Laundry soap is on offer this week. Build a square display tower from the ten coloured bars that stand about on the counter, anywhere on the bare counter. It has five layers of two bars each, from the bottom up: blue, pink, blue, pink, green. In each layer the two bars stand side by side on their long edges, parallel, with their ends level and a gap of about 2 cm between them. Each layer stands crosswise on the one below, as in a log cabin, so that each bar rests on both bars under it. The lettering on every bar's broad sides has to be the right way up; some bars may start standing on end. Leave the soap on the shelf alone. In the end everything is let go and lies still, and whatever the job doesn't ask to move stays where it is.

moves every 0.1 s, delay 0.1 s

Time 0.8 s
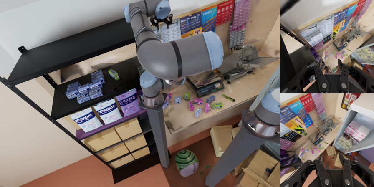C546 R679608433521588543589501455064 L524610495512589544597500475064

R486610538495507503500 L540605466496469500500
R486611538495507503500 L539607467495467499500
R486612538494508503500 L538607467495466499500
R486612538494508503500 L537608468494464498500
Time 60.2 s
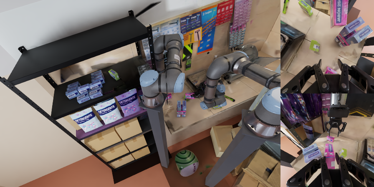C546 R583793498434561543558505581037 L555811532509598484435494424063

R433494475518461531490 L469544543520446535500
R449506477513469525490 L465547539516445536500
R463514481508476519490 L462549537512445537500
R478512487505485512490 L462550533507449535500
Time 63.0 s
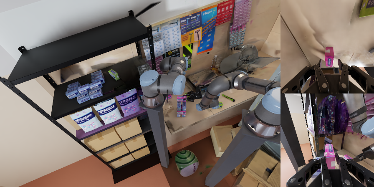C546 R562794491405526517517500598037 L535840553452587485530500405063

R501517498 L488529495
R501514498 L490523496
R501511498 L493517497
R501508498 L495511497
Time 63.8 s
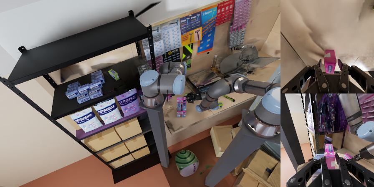C546 R562799491405526517517500599037 L532849552452587485530500405063

R501501499500500500507 L499502498
R501500499500500500507 L499501498499500500460
L499501499499500500463
L499501499499500500463
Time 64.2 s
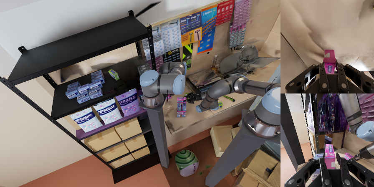C546 R563800491405526516517500599044 L532849552452587486530500404037

L499501499500499500463
hold
R500491501 L500493498
R500483502 L500486498
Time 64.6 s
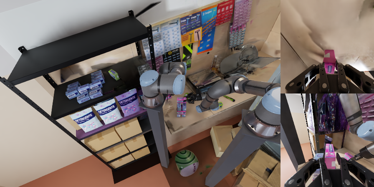C546 R563800490405526516517500599044 L531849552452587485530500404037

R500464502 L499465491499500500490
R500447502 L498445488
R514448498499499492520 L497425476500503501490
R527452494498498485520 L495412463500504502490
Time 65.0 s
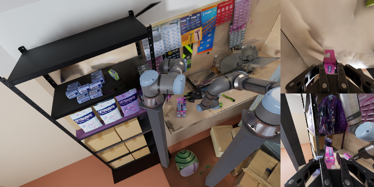C546 R563793490405526516517500599044 L531844549452586484530499405037

R552471487496497474520 L495404451500506503490
R574489480494495465520 L495400442500507503490
R591506473493494459509 L498400436500509504490
R602517468492492455500 L500401431500510504490
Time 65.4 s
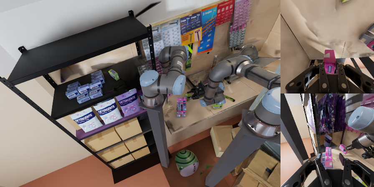C546 R573785489411544514516500599064 L529822538450585486526499403037

R608525466493490454500 L504403427500511503490
R611530466493489454500 L508406425500512503490
R613533468495488455500 L513410421501513501490
R614534470496487456500 L518414419501514501490
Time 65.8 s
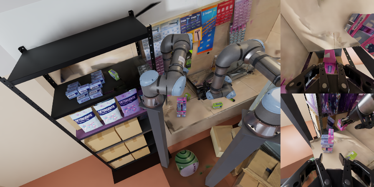C546 R598791482433574506510501600064 L530800520446584490517500401037

R615536473498487458500 L526422415501514499490
R615537476499487459500 L532428412501515498490
R616539479501487462500 L543444410500515497490
R615540482502488465500 L552458409500515496490
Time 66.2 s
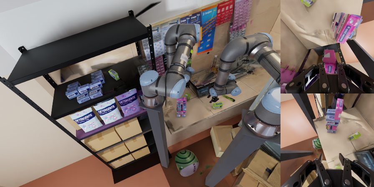C546 R626800476464593499499501600064 L535781500445584497505500400037

R609541487503489469500 L561489419500514496490
R602543489503490473500 L566516429500514496490
R581537494502492480500 L560541452500512497490
R563531498502494485500 L552559470500511497490
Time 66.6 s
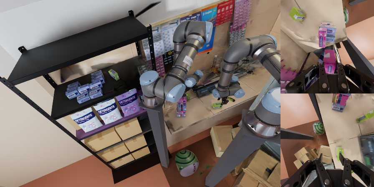C546 R652810472490599499490500600064 L549776480448585504493500400037

R541522499501497491500 L538559486500509498490
R524514500501498495500 L527553496500506499490
R513508501 L517537500500504499490
R506504501 L510523501
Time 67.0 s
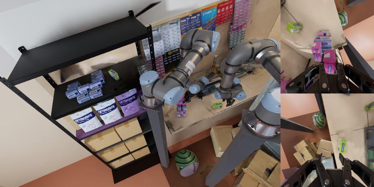C546 R664816471499600500486500599064 L559790475450586508485500401037

R503502501 L506512501
R501502501 L504506501
L503502501
L502501500
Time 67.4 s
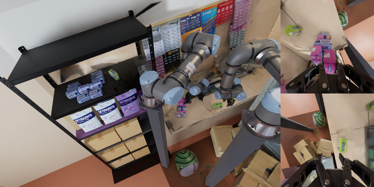C546 R665816471500600500486500599064 L561794475450586508483500401037

hold
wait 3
L498504500
L498508499
L498514499
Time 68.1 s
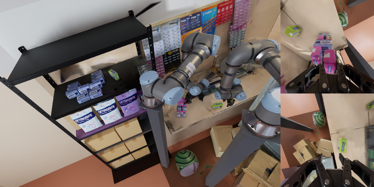C546 R665817472500600500486500599064 L561794475451587508483500401037

L499518500
L499518500
L499516501
L500513501
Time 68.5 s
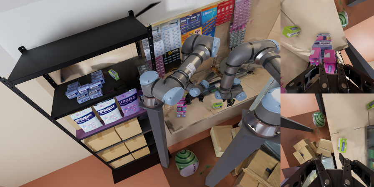C546 R665817472500600500486500599064 L561798475451587508483500401037

L500510501
L500506501
L500504501
L500502501500500500514
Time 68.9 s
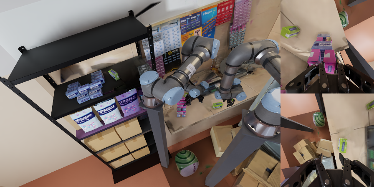C546 R665817471500600500486500599064 L561800475451587508483500401037

L500501501500500500507
L500501501500500500507
L499501500500500500507
L499494500
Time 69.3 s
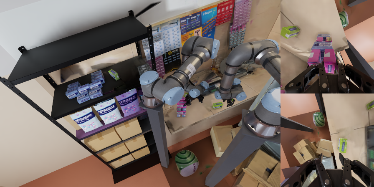C546 R665817471500600500486500599064 L561801475451587508483500401043

L499486500
L500468500
L501451501
L510447508500502499519
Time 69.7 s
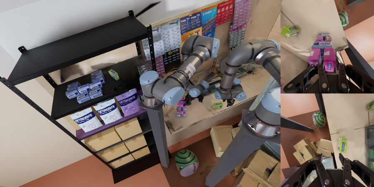C546 R665817472500600500486500599064 L560798475451587508483500401044

L518448514500504499519
L535468530500510499519
L549488543500514499519
L558513556499521499505
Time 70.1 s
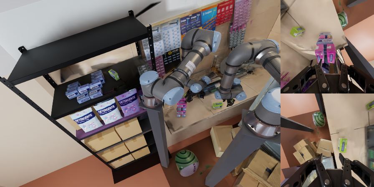C546 R665817472500600500486500599064 L563788477451587509481500402058

L562531565499526499500
L557548569498531497500
L552558571497534496500
L543566573496536492500
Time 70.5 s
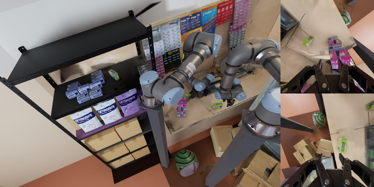C546 R665817472500600500486500599064 L578793493455588518461499408063

L535570573494538490500
L525574573491538488500
L516577573489538487500
L506573568489535489500
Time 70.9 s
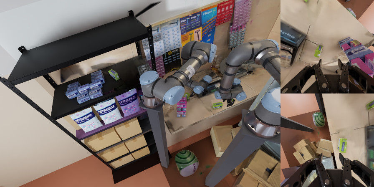C546 R665817472500600500486500599064 L588810511469592525435499424063

L499569564490531490500
L495555551493524493500
L494542540495517495500
L495527526497511497500
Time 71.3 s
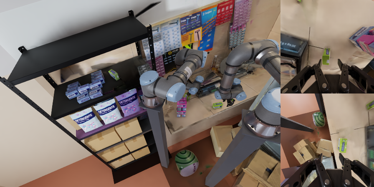C546 R665817472500600500486500599064 L588826526484596523417499444063

L497515515499506499500
L499508508499503499500
L500504503
L500502501
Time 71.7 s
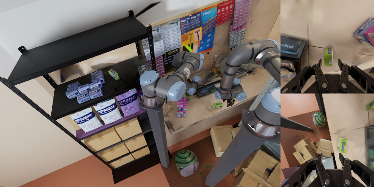C546 R665817472500600500486500599064 L587831531487597523414500450063

hold
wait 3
L499506501500501500500
L499512502
L498521504500502500500
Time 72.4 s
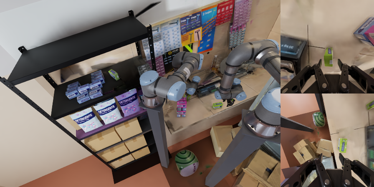C546 R665817472500600500486500599064 L587832531487597522413500450063

L497528505
L497529505
L497527505
L498521504
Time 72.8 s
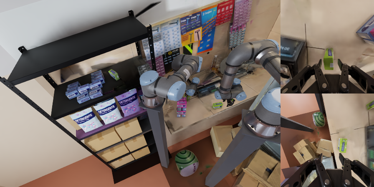C546 R665817472500600500486500599064 L587838532488597522412500452063

L498516503
L499510502
L499506501
L500503501501501500460
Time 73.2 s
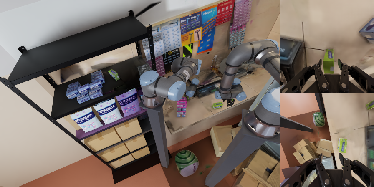C546 R665817472500600500486500599064 L586842533488597522412500452063

L500502501501501500460
L500501501501501500460
hold
L500500500500500500460
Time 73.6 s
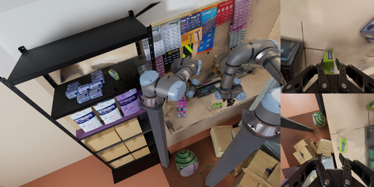C546 R665817472500600500486500599064 L586843533488597523412500452043

L500499500500500500463
L500499500500500500463
L500499500500500500463
R499505506 L500493500
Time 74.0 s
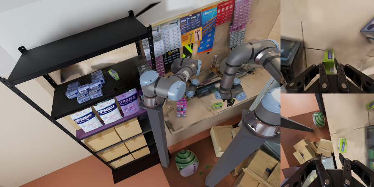C546 R665817472500600500486500599064 L586843533488597523412500453037

R498511512 L500486500
R494527531 L499467502496501499490
R489541547 L498449505493502497490
R486555559 L493430505484506492490
R485564565 L488416505477509488490
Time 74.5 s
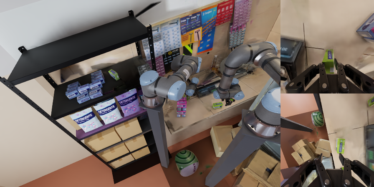C546 R664822478500600500486500599064 L586837533489597520412500453037

R487560554 L483407500470513486490
R490552541 L479401496465515484490
R493536525 L475400488461517484490
R496523513 L472400482458518484490
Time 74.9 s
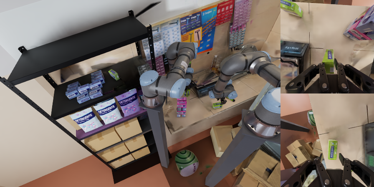C546 R661836492500600500486500599064 L582816533499600498407499462037

R498513506 L469403475456519485490
R499507502 L467405469454519486490
R499504500 L464410462453519489490
L463413456452520490490
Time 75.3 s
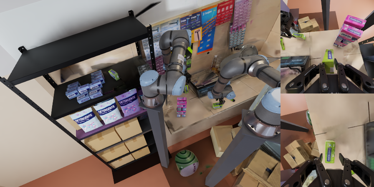C546 R660840495500600500486500599064 L576797528507594466403499476037

R500499498 L459421448452520493490
R500498498 L457428440452520495490
R500498498 L454446431453519498490
R500498499 L452462424454519500490
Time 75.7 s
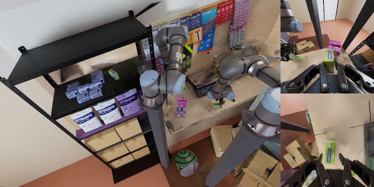C546 R660841494500600500486500599064 L565776515502569427400499496037

R500497501 L455488425459517501490
R500497503 L460508431464515502490
R500498502 L470519447473511502490
R500499502 L479524461480509502490
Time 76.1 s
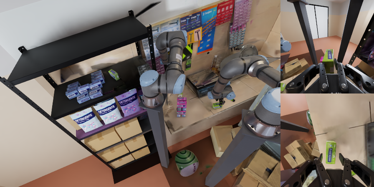C546 R660841494500600500486500599064 L554771497490540409401500511037

L487519475487506501490
L493512486492503501490
L497507492496502501490
L499503496
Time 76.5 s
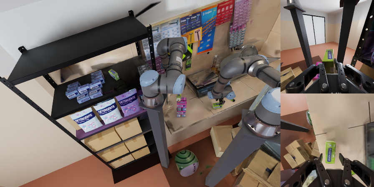C546 R660840494500600500486500599064 L550776490484528405401500516037

L500501498
hold
hold
R500501498
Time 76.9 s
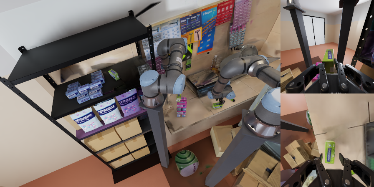C546 R660840495500600500486500599064 L550776489483526405401500517037

R500501498
R500501498
R500501498
hold
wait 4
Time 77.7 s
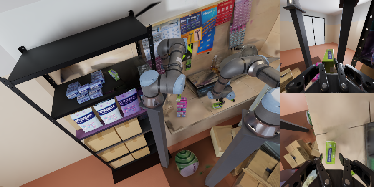C546 R660840494500600500486500599064 L550776489483526405402500517037

hold
R500505501500501500500 L500505500
R500510500 L500510500
R501518500 L500515500
R501525500 L499520500
R501525500 L499519500
R501524501 L499517500
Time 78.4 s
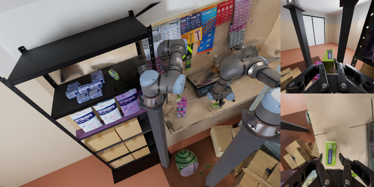C546 R660844494500600500487500599064 L550779489483526405402500517037

R500519501 L499513500
R500514501 L500510499
R500509501 L500507499
R501505501 L500504499
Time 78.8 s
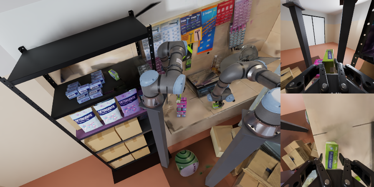C546 R660849494500600500487500599064 L550783490483526405401500517037

R501503501500501500460 L500503499499500500514
R501501501500500500460 L500502499499500500507
R500501500500500500460 L500501499499500500507
R500500500 L500501499499500500507
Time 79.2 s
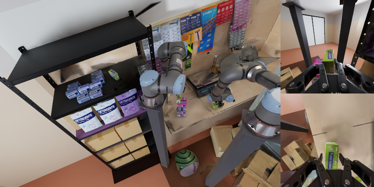C546 R660850494500600500487500599058 L550783489483526405401500517039

R500500500500500500460 L500500500
R500500500500500500463
R500500500500500500463
R500500500500500500463
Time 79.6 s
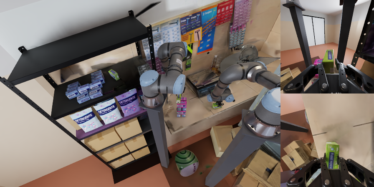C546 R660850494500600500487500599037 L550783489483525405401500517044

hold
R500493500 L499493500
R500486500 L499486500
R494467499500504500490 L500466500
R487450501500508500490 L500447502
R470435500500519500490 L503426506508500498519
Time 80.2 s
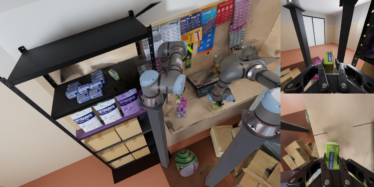C546 R660849493500600499487501599037 L550782489483525405401500517044

R454426498500528500490 L506411509515500497520
R441423496500536500490 L509401513522500496520
R432422494501541500490 L512395515528500495519
R426424493501545500490 L514393517532500495505
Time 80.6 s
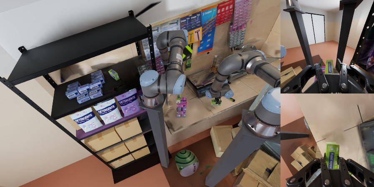C546 R651832493500600499508501600037 L551761491484535408401500517061

R423426492501548500490 L515393518535500494500
R421429492500550500490 L516393519537499494500
R420431491500551500490 L516393520538499493500
R419433491500552500490 L517393521539500493500
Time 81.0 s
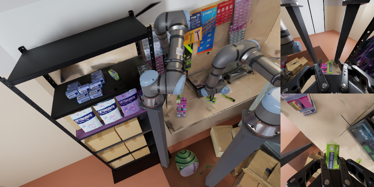C546 R633814491500600499546501589037 L554735496486559421401500517064

R418435491500552500490 L518394522540500493500
R417436490501552500490 L518394523541500493500
R416438490501552500490 L519394524541500493500
R414440489500551500490 L519393525540500493500
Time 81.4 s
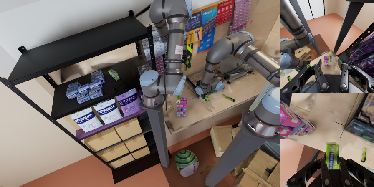C546 R616801489500600499576501565037 L558713501490580441401500517064

R412442489500550500490 L520392525539500494500
R408446489500549500490 L521393526536500494500
R405449488500547500490 L522394527534500494500
R407461488500541500490 L522405527529500495500
